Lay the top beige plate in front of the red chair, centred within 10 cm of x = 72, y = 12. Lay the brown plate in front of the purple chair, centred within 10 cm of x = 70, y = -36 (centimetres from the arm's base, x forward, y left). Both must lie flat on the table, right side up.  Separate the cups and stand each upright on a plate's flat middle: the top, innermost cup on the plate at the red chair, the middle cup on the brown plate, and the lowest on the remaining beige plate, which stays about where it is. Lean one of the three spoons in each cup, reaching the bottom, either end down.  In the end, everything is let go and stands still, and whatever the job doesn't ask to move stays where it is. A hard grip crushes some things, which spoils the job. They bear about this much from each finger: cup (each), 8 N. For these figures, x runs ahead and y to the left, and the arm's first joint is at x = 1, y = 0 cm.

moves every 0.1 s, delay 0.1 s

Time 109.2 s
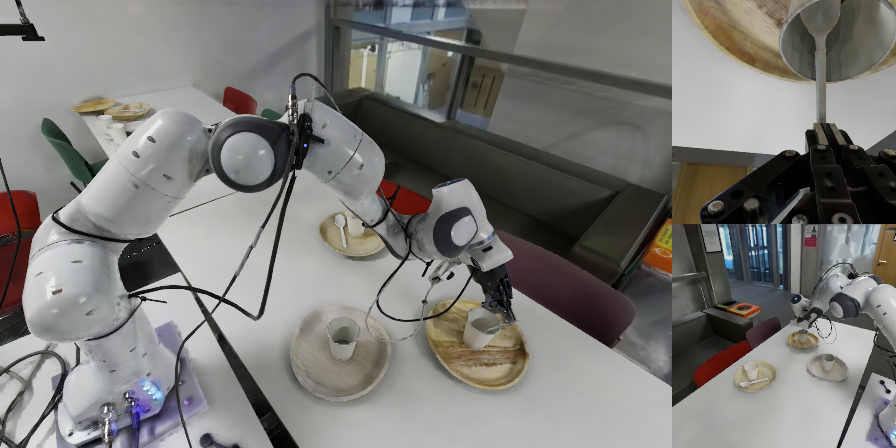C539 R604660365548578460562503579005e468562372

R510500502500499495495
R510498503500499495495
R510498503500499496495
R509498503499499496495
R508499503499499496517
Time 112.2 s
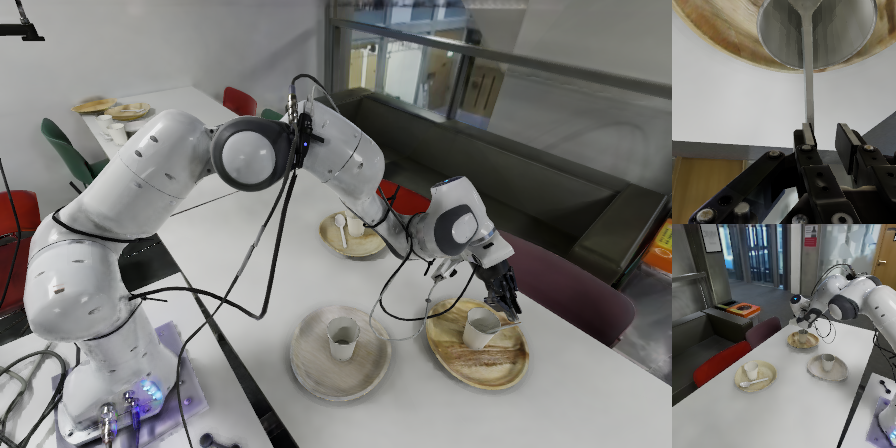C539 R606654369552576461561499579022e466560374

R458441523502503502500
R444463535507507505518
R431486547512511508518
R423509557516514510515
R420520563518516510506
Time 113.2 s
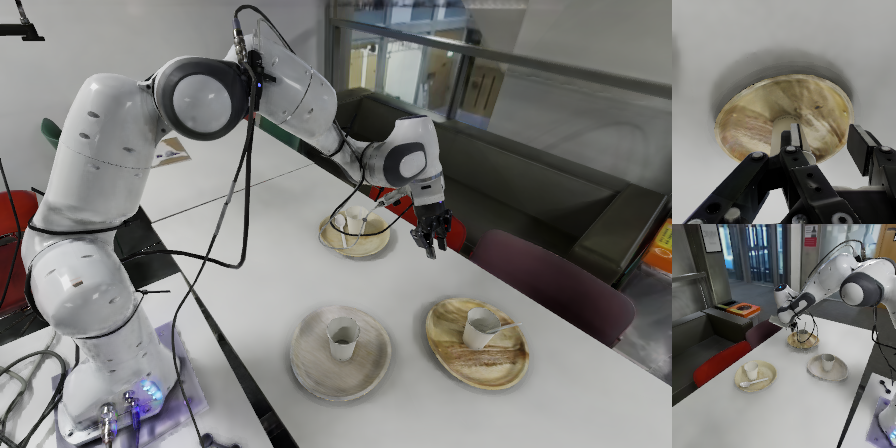C539 R567649410528593478578491562040e449543378

R427516556518521510500
R427517556518521510500
R428517556518521510500
R429517556517521510500
R431517556517521509500
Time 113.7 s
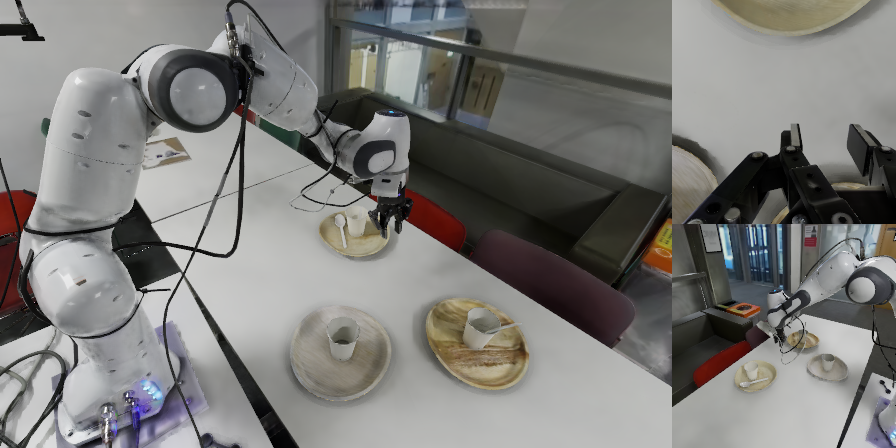C539 R538657439508600500591493541040e443540380

R434518556517521508500
R435519556517521508500
R440518551516520507500
R445517546514520506500
R458514533510517505500
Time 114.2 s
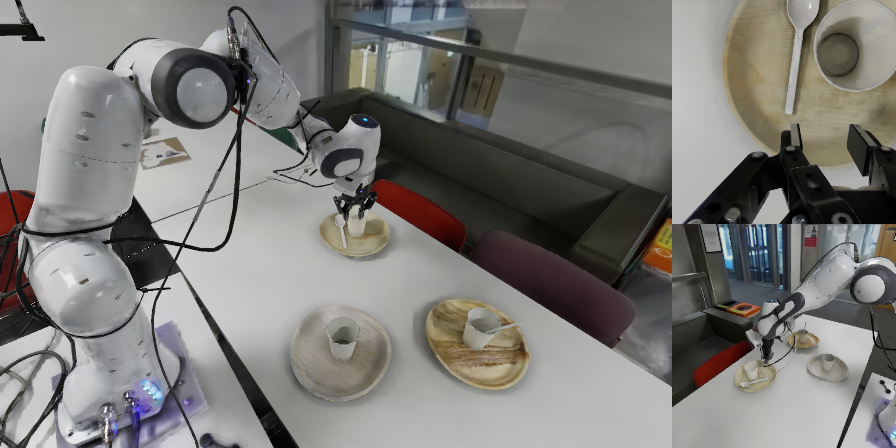C539 R513663465497597523598498522040e440539383

R469512522507515503500
R485508508504512501500
R496506498501510500500
R502505492500508499500
R503505491499507499500
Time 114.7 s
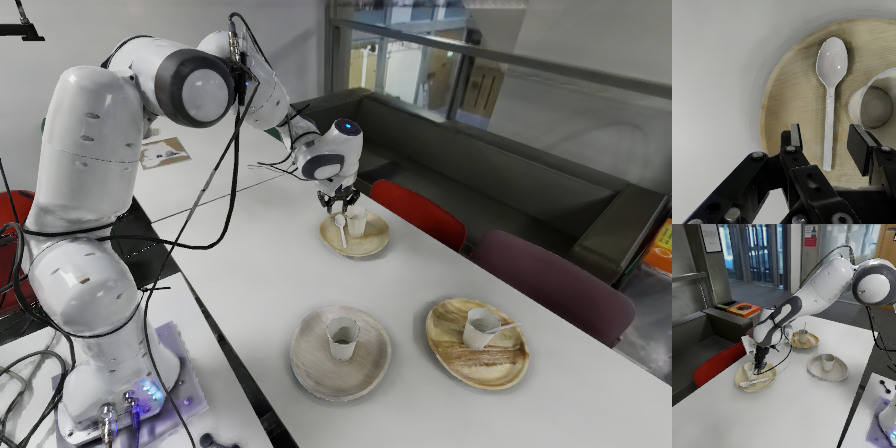C539 R504665473494595530599501515040e438539384

R503505491499507499500
R503505491499507499500
R503504491499506499500
R502502493499504499500
R501500495
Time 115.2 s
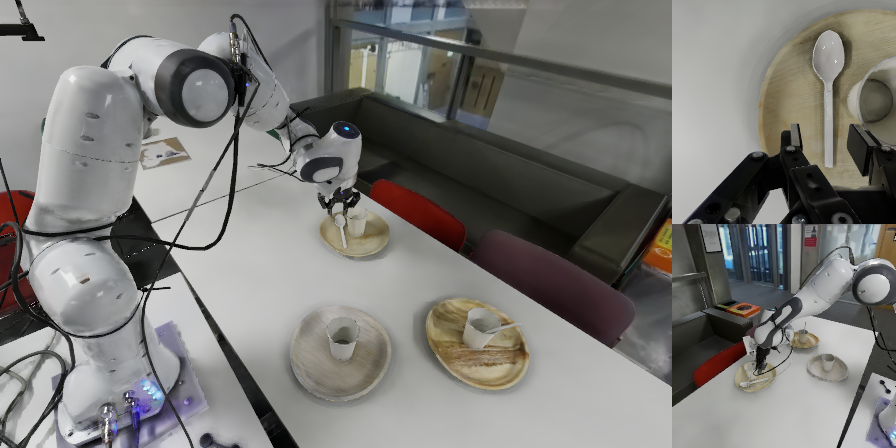C539 R505667471496595529600501510040e438539384

R500498498
R499497500
R499497501
R499498500
hold
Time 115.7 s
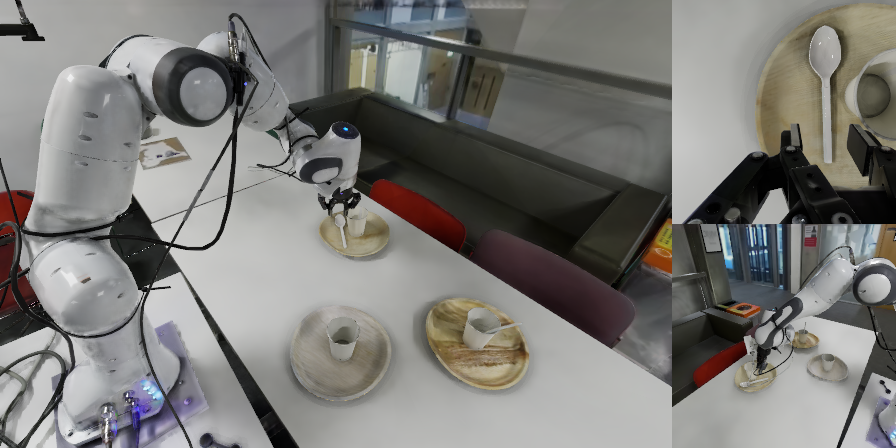C539 R505666470497596529600500509040e438539384

hold
hold
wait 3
R505503491503498500476
R509506481505498501476
R515517476510496501479
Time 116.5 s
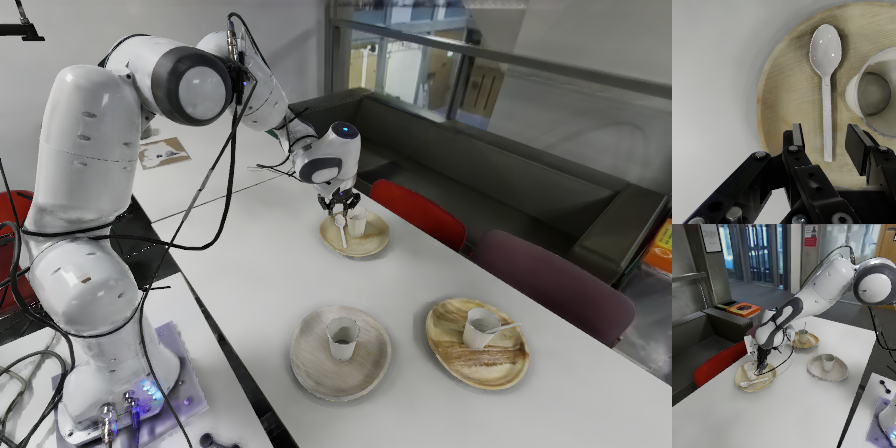C539 R506667469497595530600500509027e439539383

R518526476514495501489
R515533492513495501500
R511537507511496500500
R507533518508497500500
R504530525507498500500
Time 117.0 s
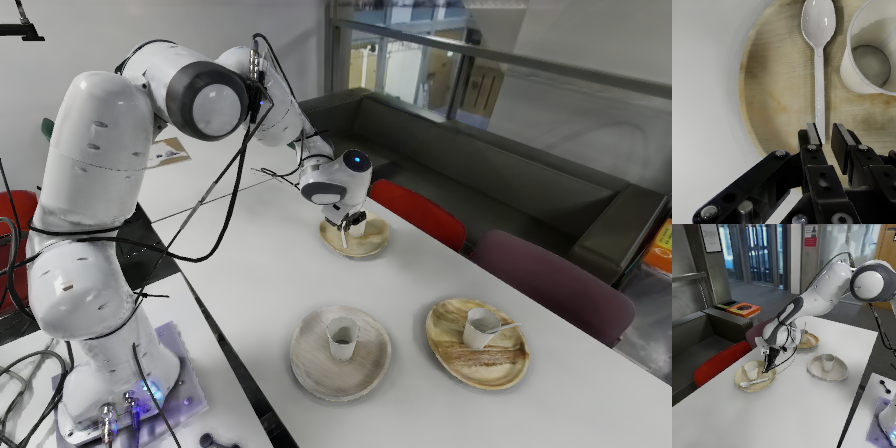C539 R510676462494591540599501512016e446542380

R506526525506498500500
R508521521505499500500
R509519516505499500500
R510517513504499499500
R509515512504499499500
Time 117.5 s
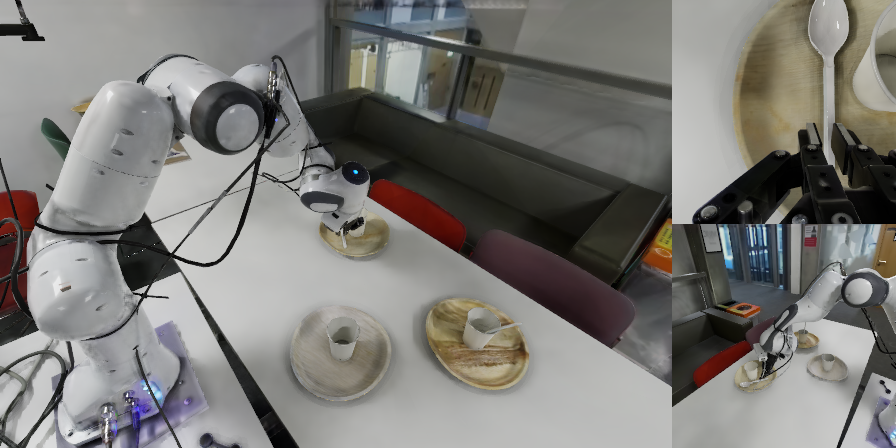C539 R509684466493591542599501514016e450547383

R508514512504500500500
R507512511504500500500
R507511511504500500500
R507511510504499500500
R507510509504499500500
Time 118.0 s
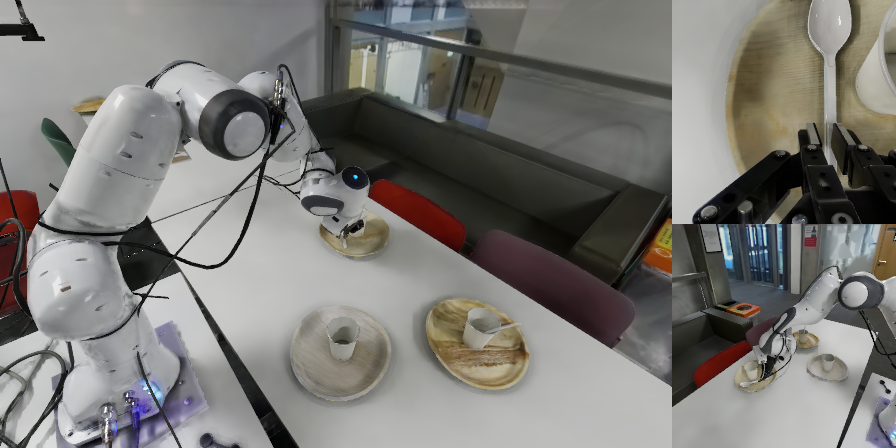C539 R509687467493591542599501514016e452550384

R507510508504500500500
R507508508504500499500
R507507508504500499500
R506505509503500500500
R506504508503500500500
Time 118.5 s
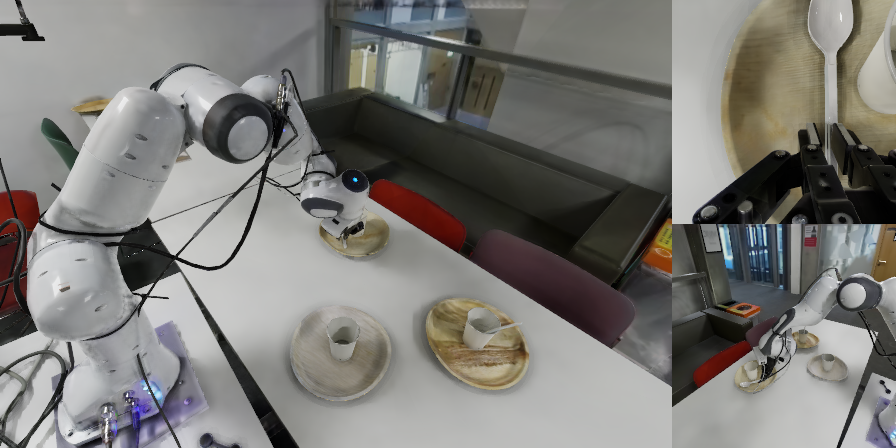C539 R509688467494590542599501513016e453551384

R506504508503500500500
R506504508503499500500
R505504507
R505504504
R503503502
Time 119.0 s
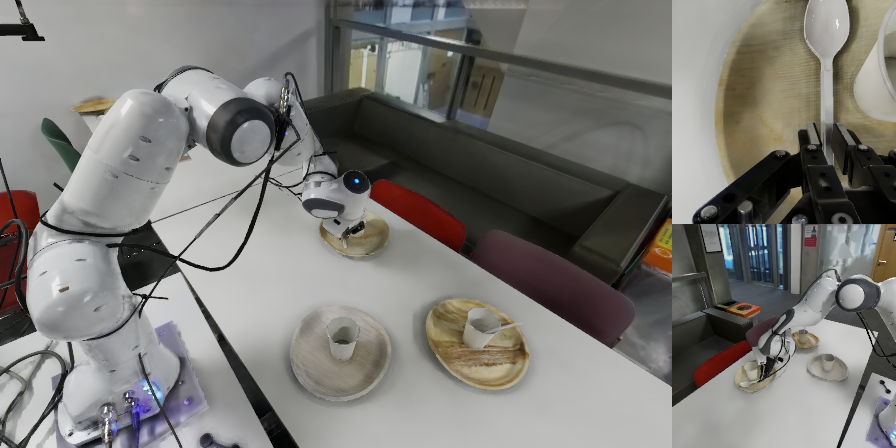C539 R511689469493589544599500514016e454552385

hold
hold
R498500500
R498500500
R498500499
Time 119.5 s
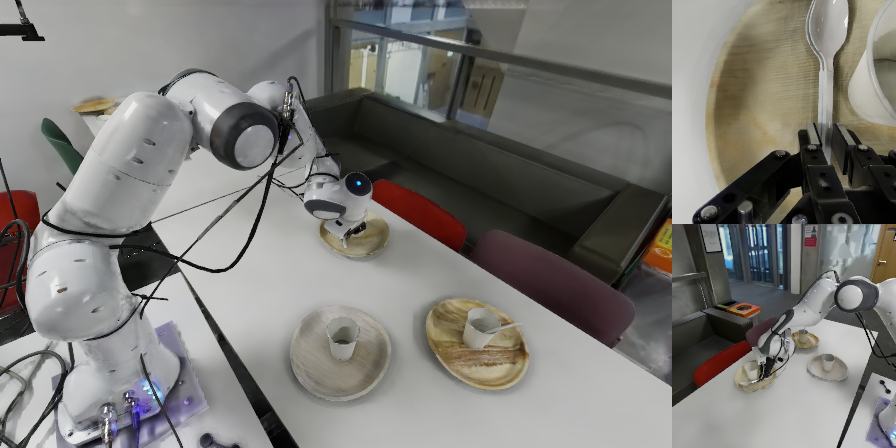C539 R511689469493589545599500514016e455553384

hold
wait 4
R499500499500500500484
R499500499500500500484
R499500499500500500486
R498501498499500500495
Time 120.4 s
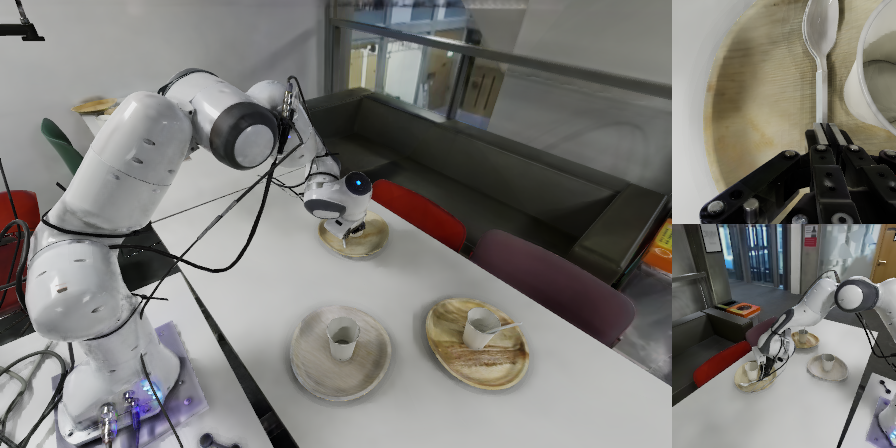C539 R511689470493589545599500514004e454553384

R498501498
R498501498
R499501498
R499501498
R499501498
R499501498
R499501498
R499501498
R499501498
R499501498
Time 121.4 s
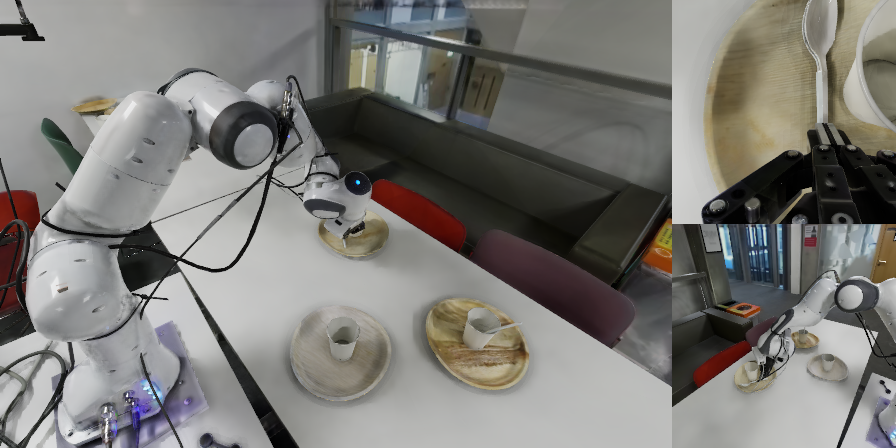C539 R511689470494589545599500514003e454553385

R499501498
R499501498
R499501498
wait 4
R500501499500501501514
R500501499500501500513
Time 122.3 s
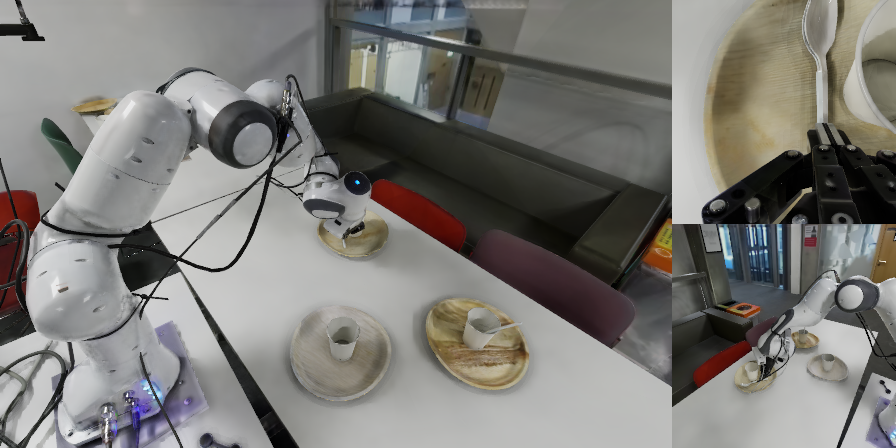C539 R511689469494589545599500514003e454553385

R500501500500500500512
R500501500500500500508
R502499502
R503498502
R503498503
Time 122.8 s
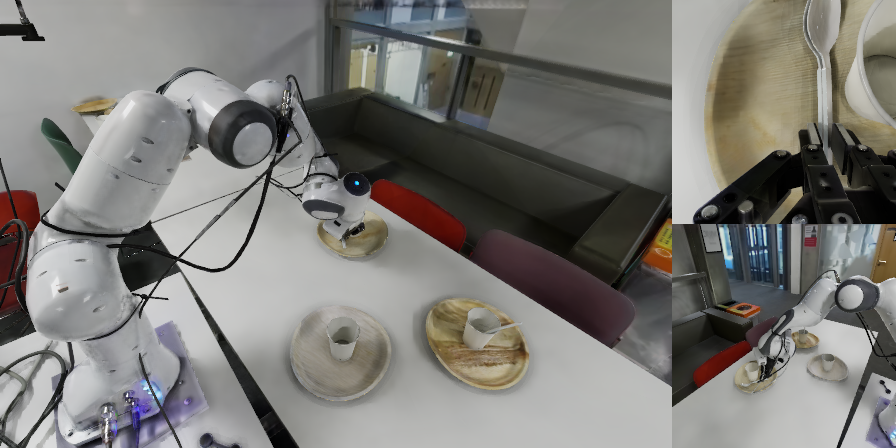C539 R510690468493590544599501514015e454553385

R503498503
R503498503
R503498503
R503498503
R502498503
R502498503
R502498502
R502499502
R502499502
R502499502
R501499502
hold
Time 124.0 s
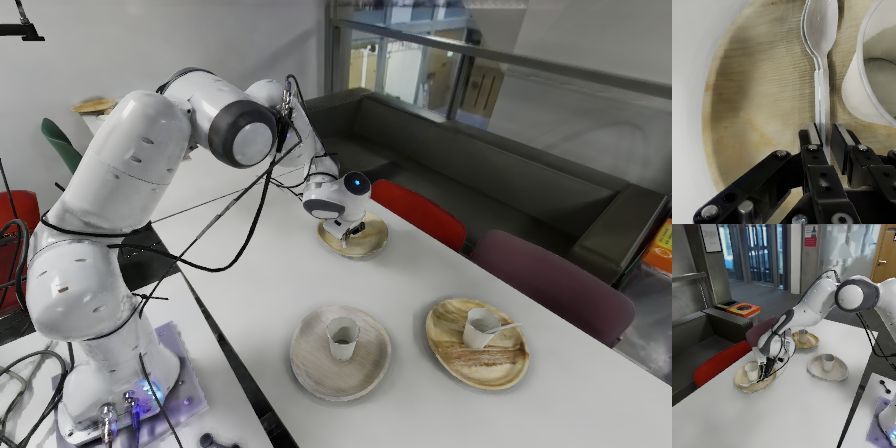C539 R511689469494589544599500514015e454553384

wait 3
R500497496
R500493491
R502491489500500505500
R502490487499500510500
R502490489498499515500
R504490492498499519500
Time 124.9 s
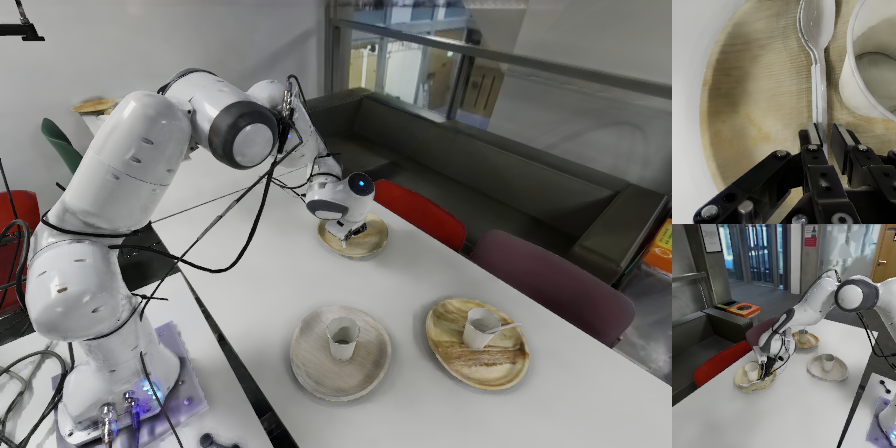C539 R512689467488589543599506514015e455554384

R504492495498500520500
R505496498498500521500
R505500500498500522500
R506502501498500522500
R505505502498500519500
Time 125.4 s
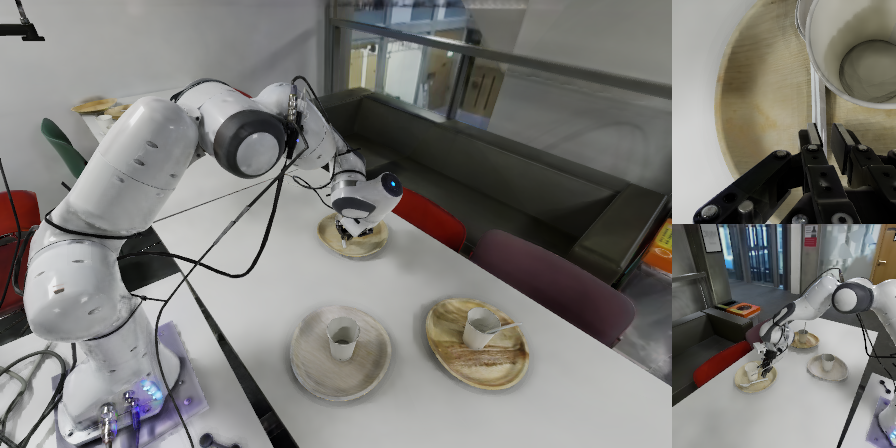C539 R513686465466585540594531513015e459558382

R504506503498500516500
R502505503499499511500
R501502504500499506500
R500498504500499504500
R499495502
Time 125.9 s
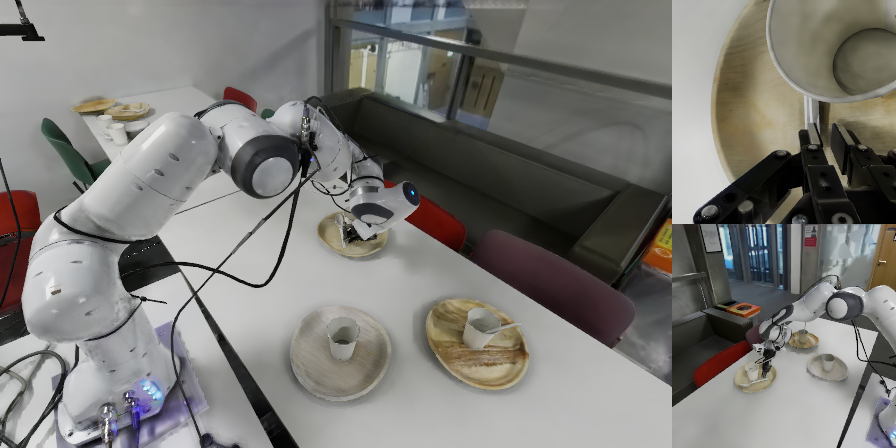C539 R514689465456581539590542512015e464565383

R499494502
R498494501
R499496500
hold
hold
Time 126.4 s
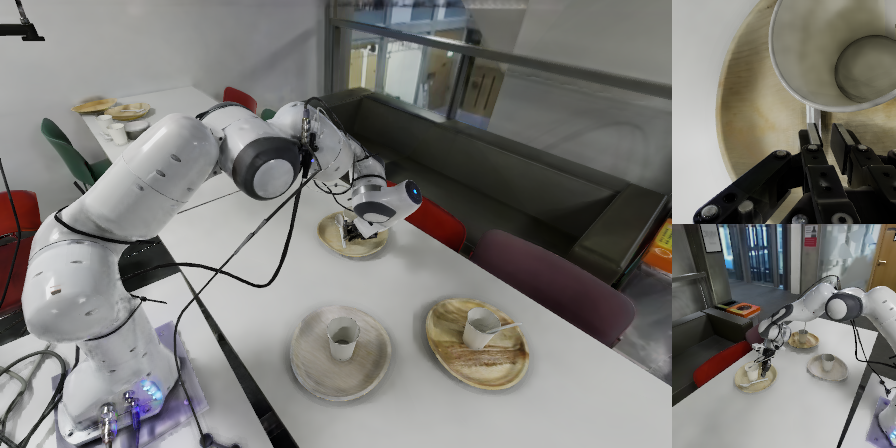C539 R514688466454580539589544513015e464566383

hold
hold
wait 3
R499501500501500500495
R498502500501500500495
R497503500501500500495
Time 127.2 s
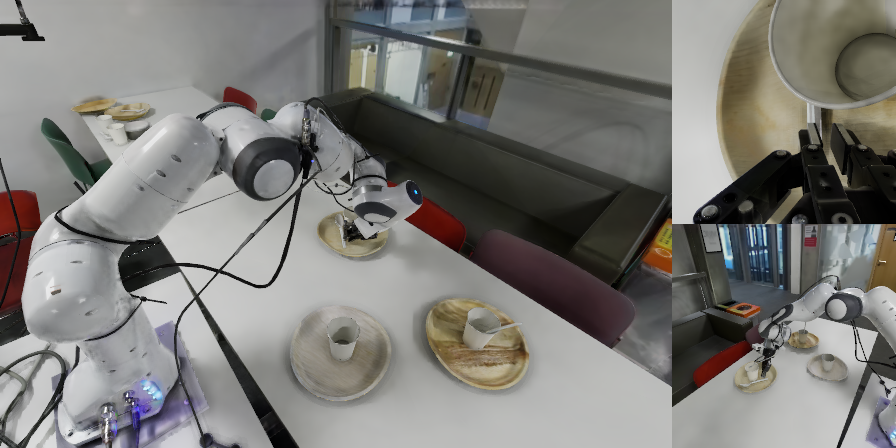C539 R514688465454580538589545513010e464566383

R497503500
R497502500
R498501501
R498501501
R498500501
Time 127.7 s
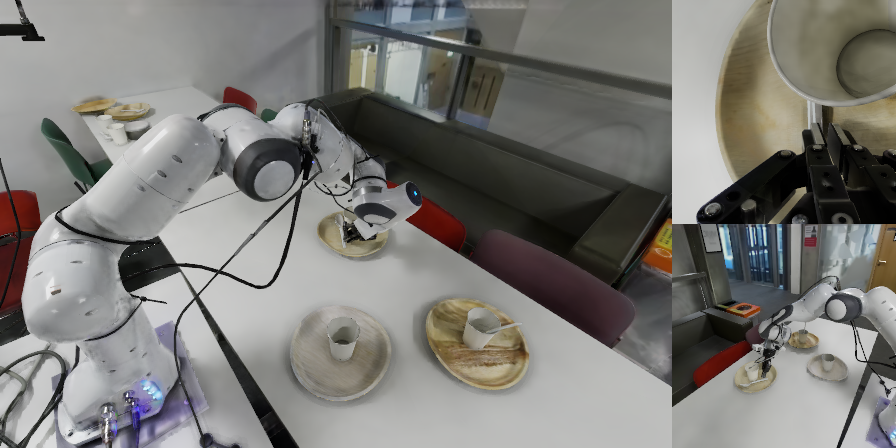C539 R513689465454580538588545513010e465567383

R498500501
hold
hold
hold
hold
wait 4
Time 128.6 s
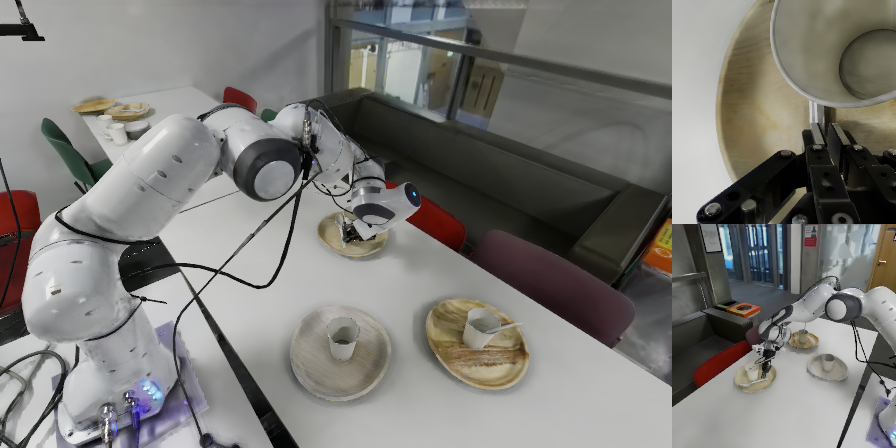C539 R513689465454580539589545513010e465567383

R500498500
R500498499
R500498499
R499499499
R498500499
R498502500
R498503500
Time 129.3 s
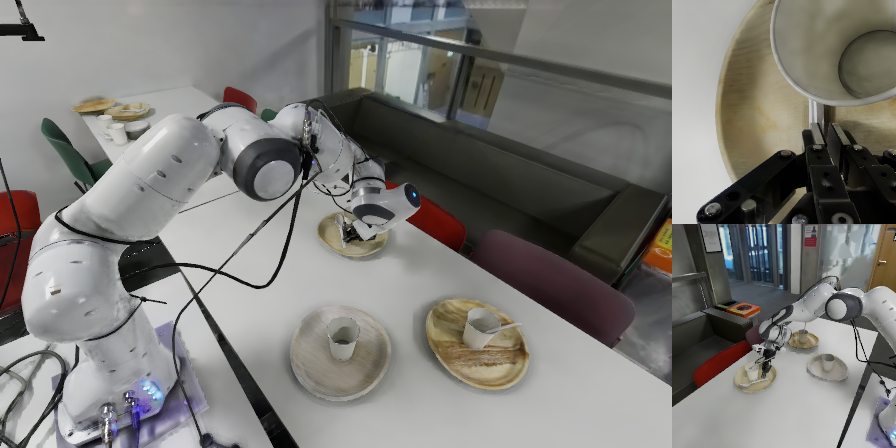C539 R513689465454580539589544513010e465566383

R498504500
R498504500
R499504500
R499503500
hold
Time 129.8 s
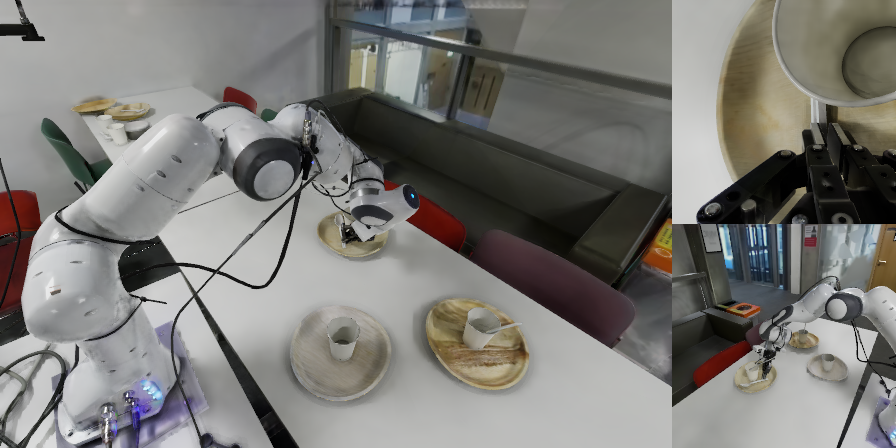C539 R512690465454580539589544513010e464566383

hold
hold
hold
hold
R501501501500500500490
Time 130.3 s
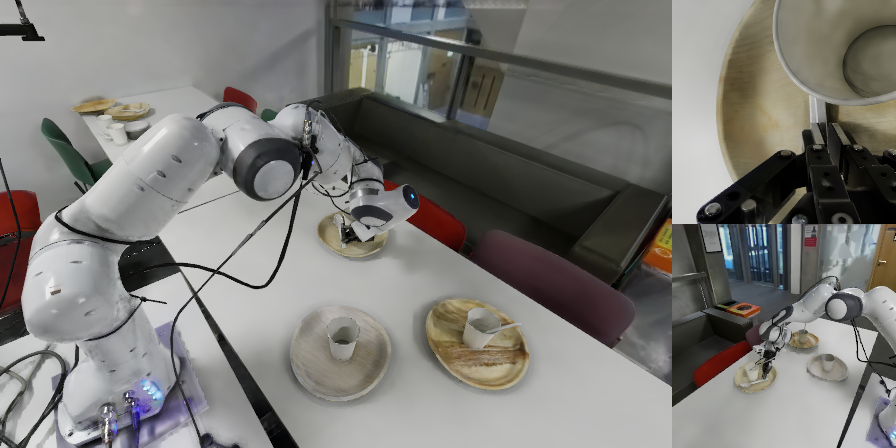C539 R512690465454580539589544513010e464566383

R501501501500500500490
R501501501500500500492
R501501501500500500494
R501501500499500500495
R501501500499500500495
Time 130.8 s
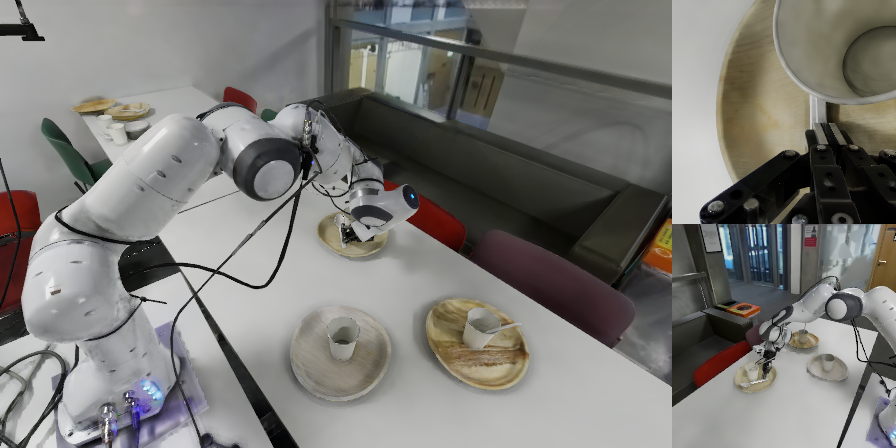C539 R512690465454580539589544513005e464566383

hold
hold
hold
hold
hold
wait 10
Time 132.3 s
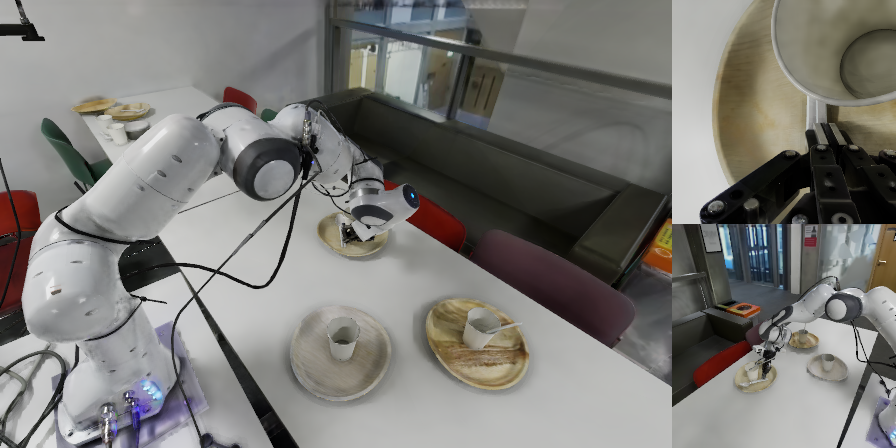C539 R512690465454580539589544513005e464566383

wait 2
R497492500
R496483501
R494468502
R491454503
R493436499
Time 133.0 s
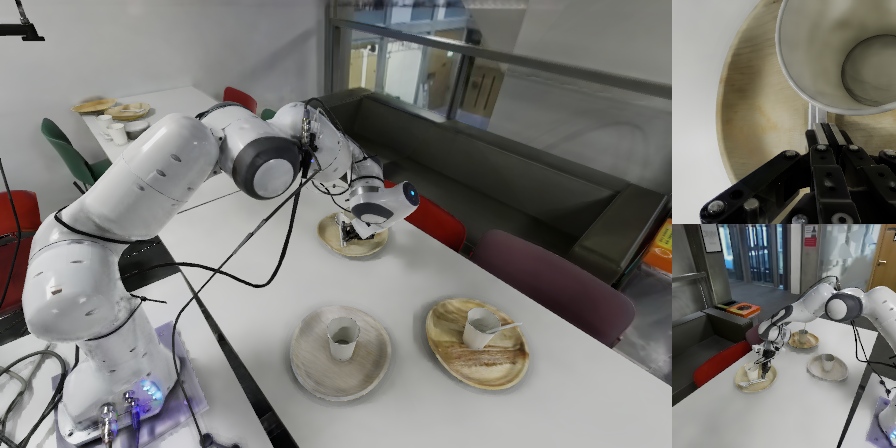C539 R512687467454580539589545513005e463564382

R494424494
R495422471496498496495
R494424451493497494495
R491438426489495491495
R487450410486494489495
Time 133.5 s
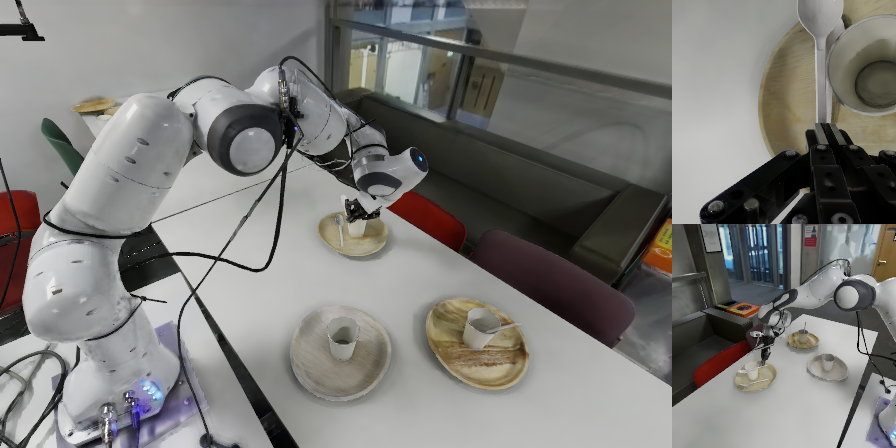C539 R515663459458584533591540513005e456550378

R484464400484493487495
R482472396483492487495
R481477397483492486495
R482479399484491485495
R483480401485491484495
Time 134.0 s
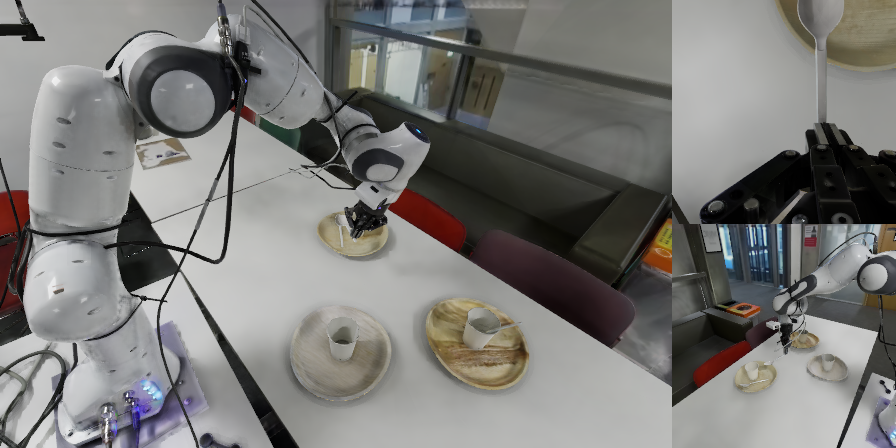C539 R516653422470595506595529514005e442533367

R483481402485491484495
R483481403485491484495
R483481405486491483495
R483482407486490483495
R482482408487490484495
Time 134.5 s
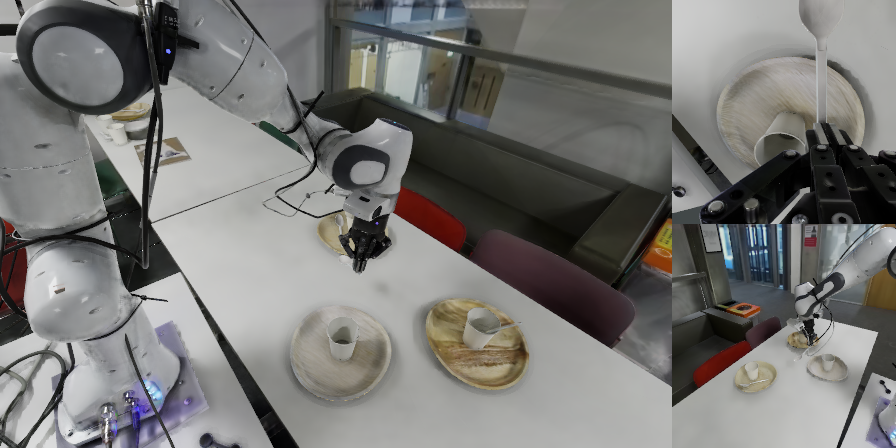C539 R517647383490597479597514519005e428523356

R483484414488490485495
R484485419489490486495
R484489437493491489495
R485492454496493491495
R486496477499494494495
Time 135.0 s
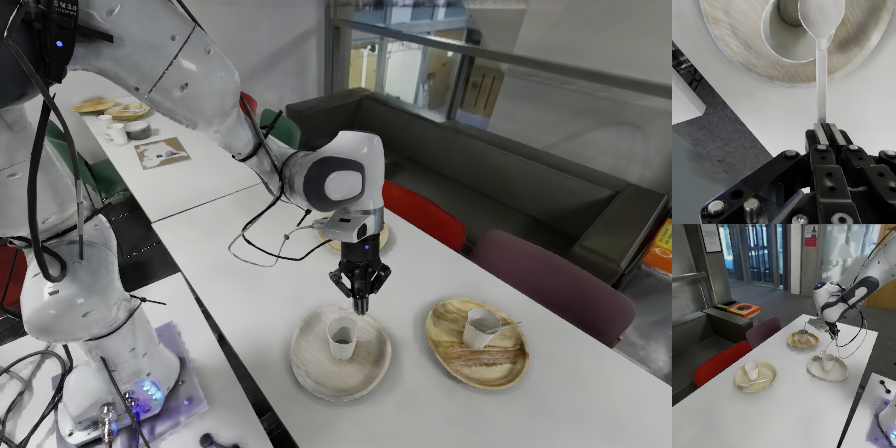C539 R516641352507592461596504526005e416518346

R488498492501496496495
R490500502503496498495
R492501504503497499495
R493502504503497499495
R493502504503497499495
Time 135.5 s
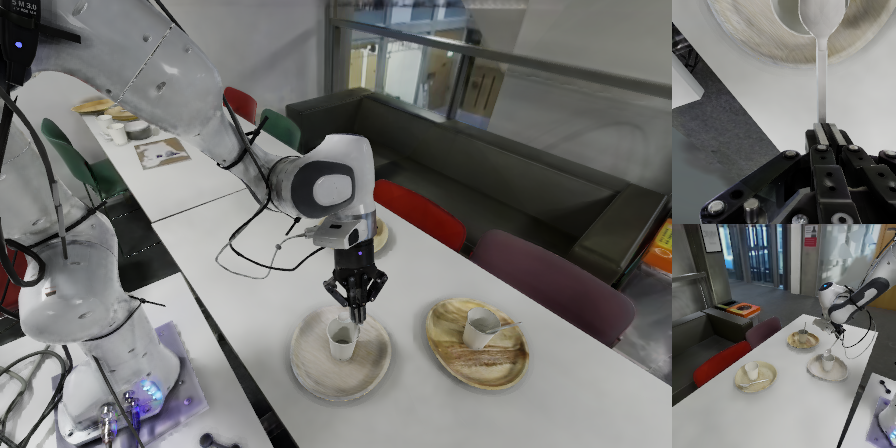C539 R515640349510591460596501527005e412518343

R493501503502497499495
R494499502502497500495
R496498500
R499498500
hold
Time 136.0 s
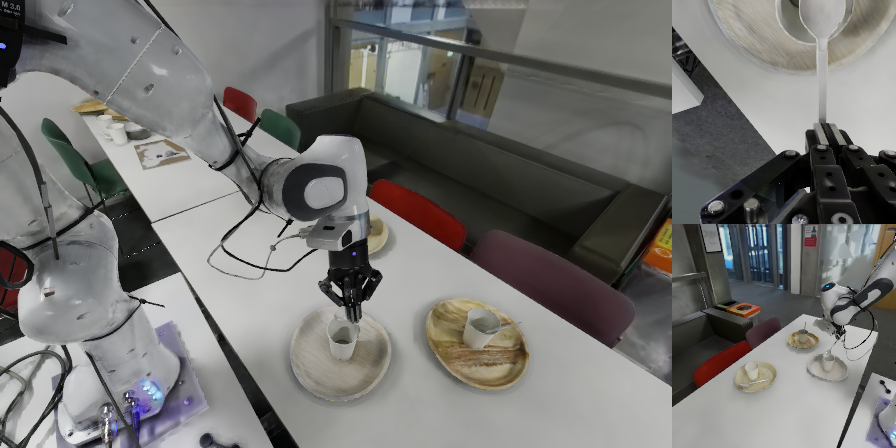C539 R513640350512592463596500529005e410517342

hold
R501502501
R501502501
R501502501
R501502501
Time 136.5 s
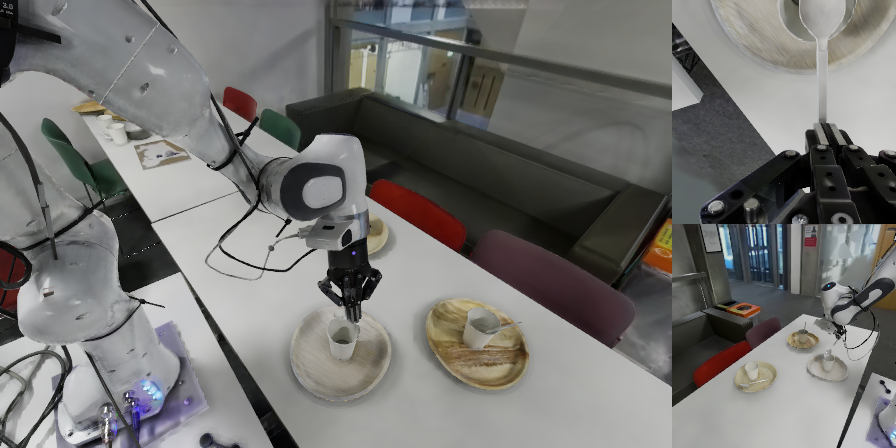C539 R513640350512592463595500531005e409517341

R501502501
R501502501
R501502501
R501501501
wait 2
R502499501
R502499500
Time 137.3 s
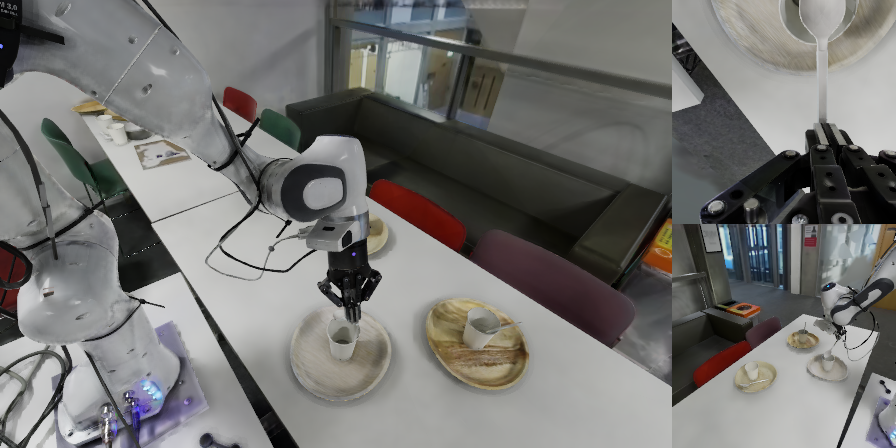C539 R513641350511592463595500530005e410517342

hold
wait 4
R502502494494500498495
R505503489488500496495
R504512492483501495495
R502521497481502493495
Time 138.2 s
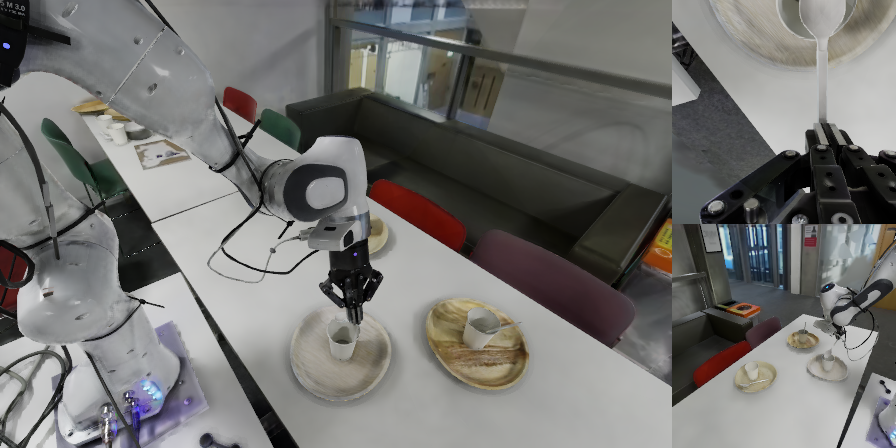C539 R514641349513590459595501532005e412518343

R500530505480502493495
R499535510479502492495
R500534509483502494495
R503530507487501494495
R506524502491501495495
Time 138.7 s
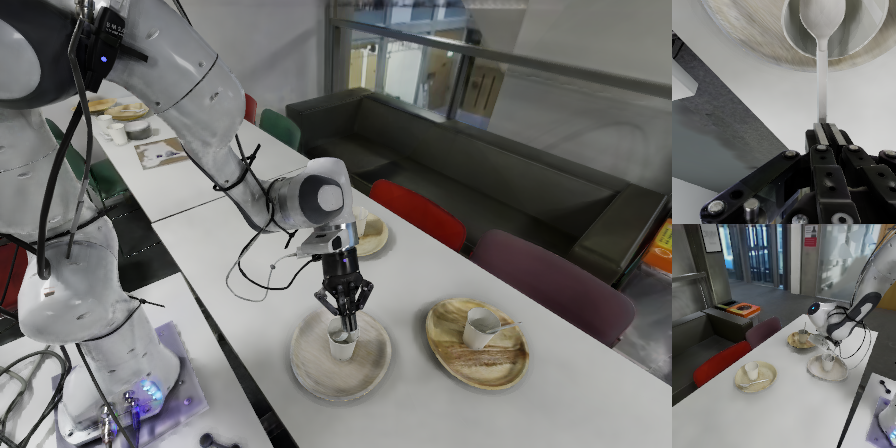C539 R512655352517580442595503531005e423520351

R506519498494501495495
R506510498495501495495
R506503499497500495495
R506499501498500495495
R505496501498500495495
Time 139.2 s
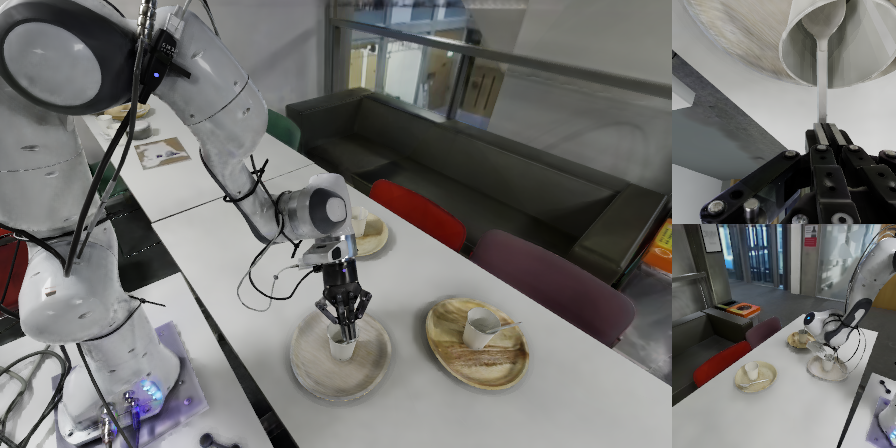C539 R512661352516577439595503530005e429523355

R504496501498500496495
R503496500498500496495
R502497500498500496517
R501498499498500497517
R499498498499500499517
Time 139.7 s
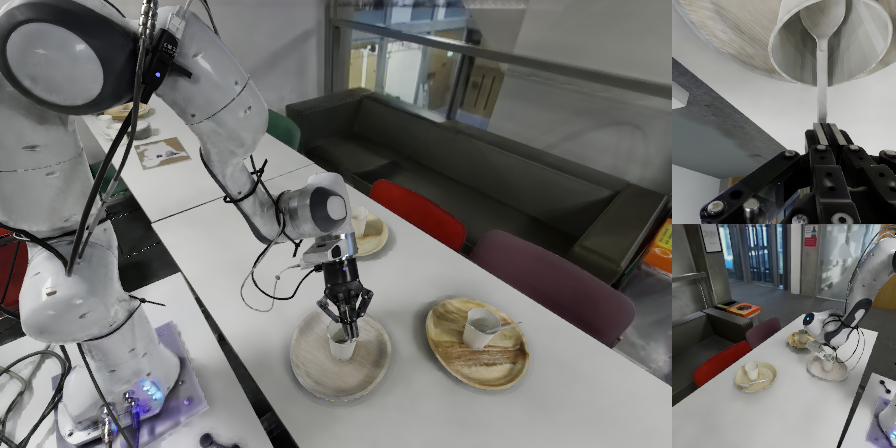C539 R514660353520576438595500530015e429523355

R498499497499500500507
R498499497
R498500498
R498500499
hold
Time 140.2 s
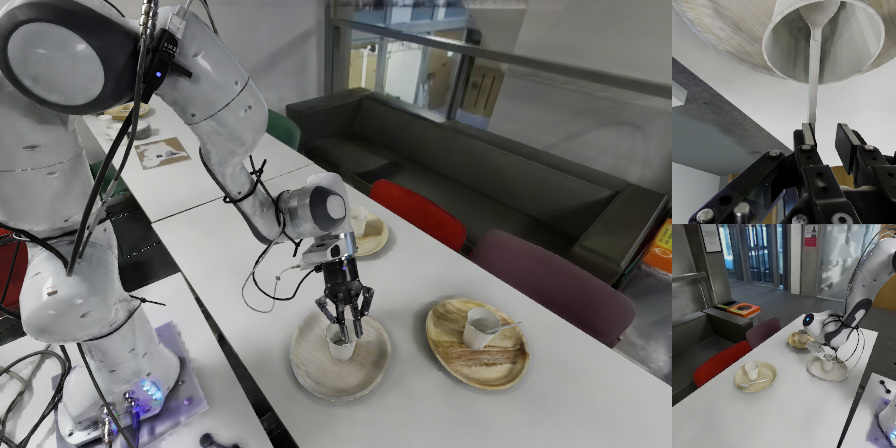C539 R514660352520575437595500530022e428523355

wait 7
R498488506
R496478513
R494463520
R491453526
R490446536504501503500
R490443543507501504500
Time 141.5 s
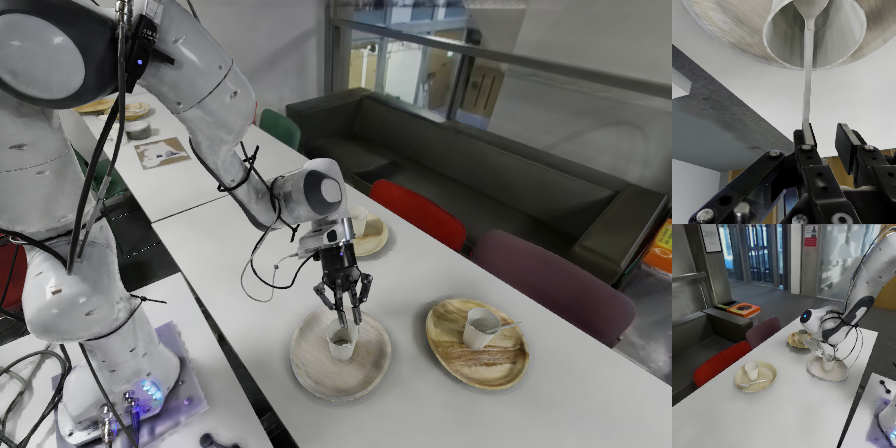C539 R512649358521574437596498529022e423521354

R491466562513501506518
R492491578519502507518
R493513590522503508515
R496526597524503509505
R500532601526503509500
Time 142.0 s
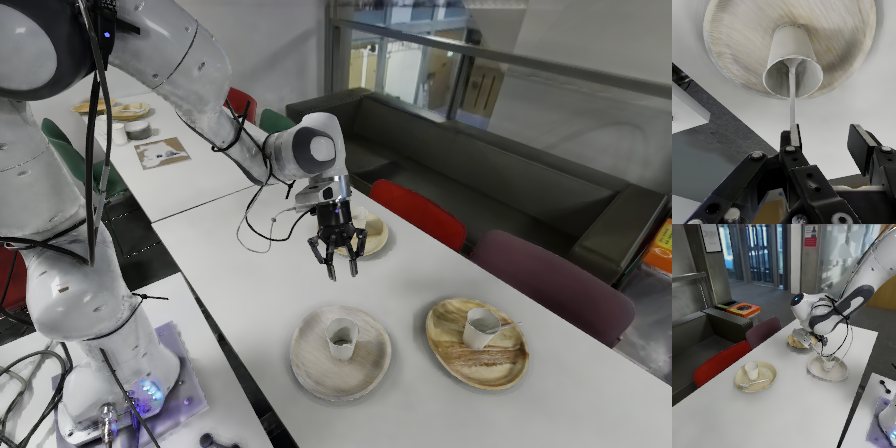C539 R507642384516587453597496525041e418520354

R503534602527503508500
R504534602527503508500
R505533603527503508500
R504532603527503508500
R505532604527503507500
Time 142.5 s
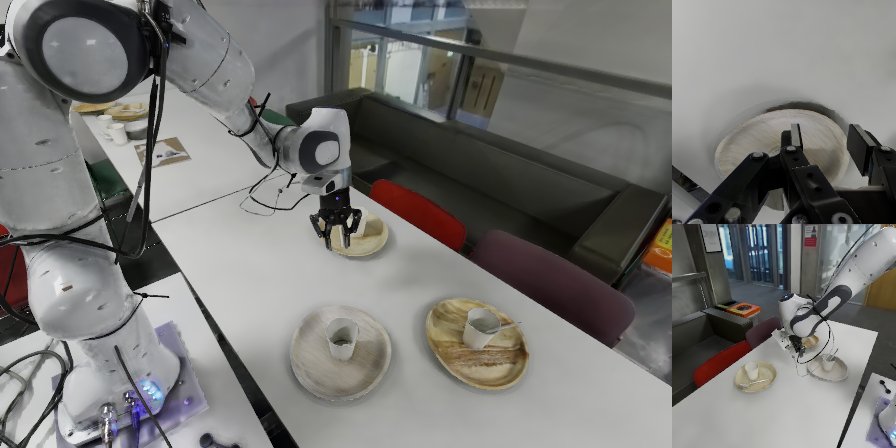C539 R505653420507598484598496519040e426524363

R505532604527503507500
R505532605528504507500
R506530600526503507500
R507529594525503506500
R509524576520503505500
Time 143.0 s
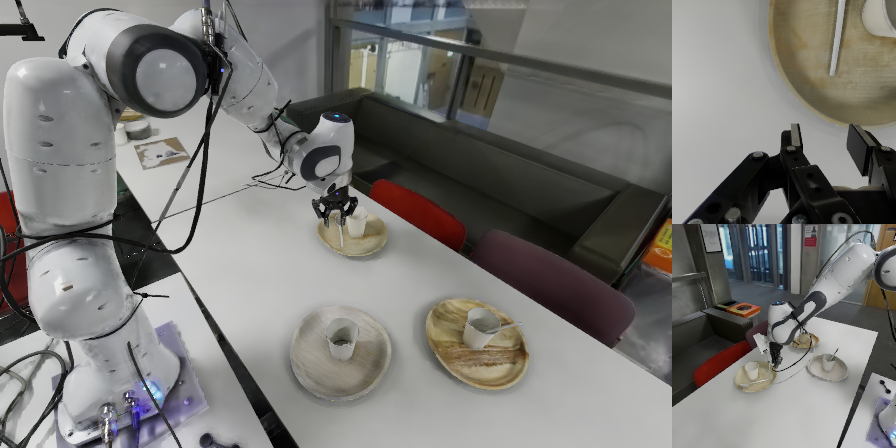C539 R502662455499599515599499514040e436532373

R510519560517503504500
R512512539512502503500
R512506524508501502500
R511502514506501501500
R510500510505501501500
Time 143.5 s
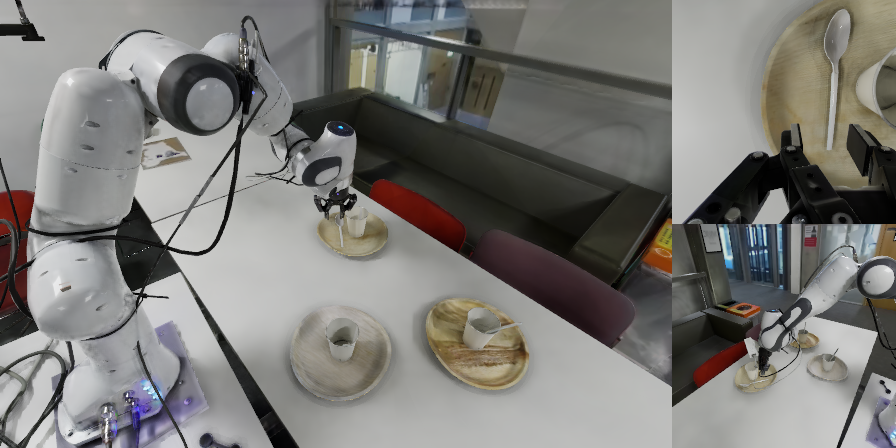C539 R503667468497597525599500512040e442538378

R508500509505501501500
R507500509505501501500
R506501507504500501500
R504502505
R502502503
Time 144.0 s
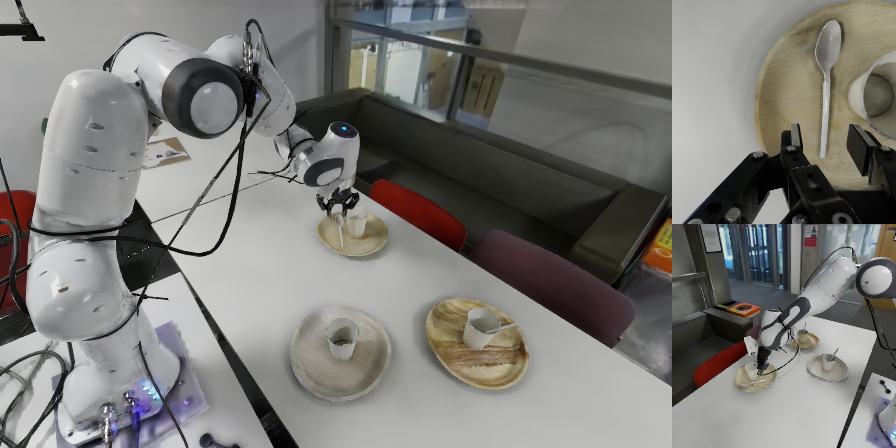C539 R505667469497596528599500511040e444539378

R500501502
hold
hold
hold
hold
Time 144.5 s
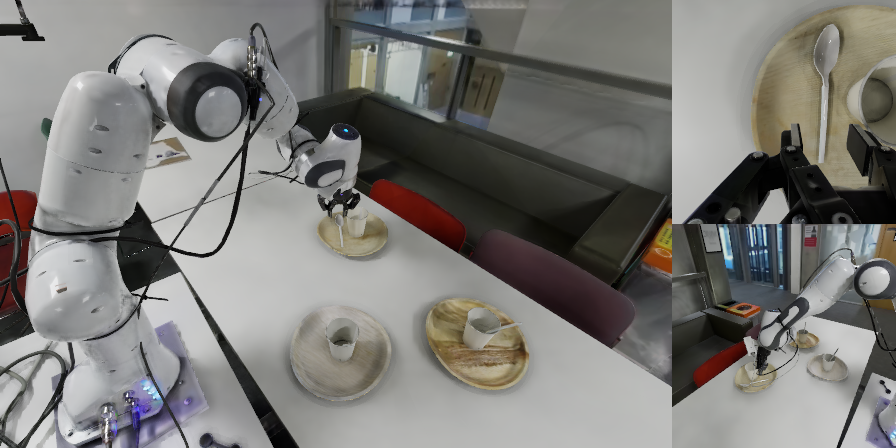C539 R505667470496595529599500512040e445540378

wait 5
R504510496504502505475
R507520494508503510475
R512532492512505515478
R516540491514505518488
R514533496511504514500
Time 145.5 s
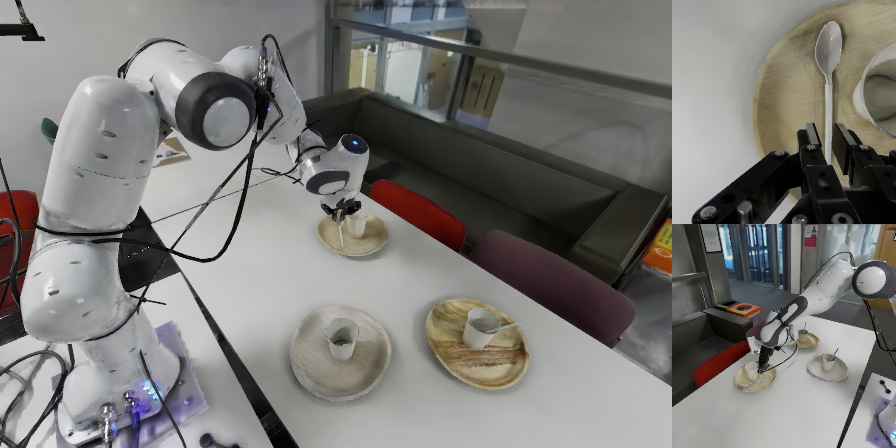C539 R506671468489592537599509508016e450542376

R511531501510503512500
R506526507509502511500
R502522509508501510500
R500520510506500508500
R499518509504499506500
